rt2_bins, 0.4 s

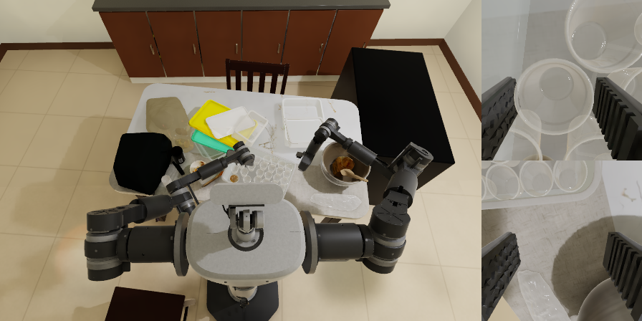R 492 -318 151, 4 7 -100, 87 -49 0, 57. L 559 0 46, 20 -5 -98, -25 -97 0, 48. Camera -179 15 1399, 49 -1 -87, -2 -100 0

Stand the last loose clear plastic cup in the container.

0 128 128 128 128 128 128 73 127 125 143 128 128 128 97
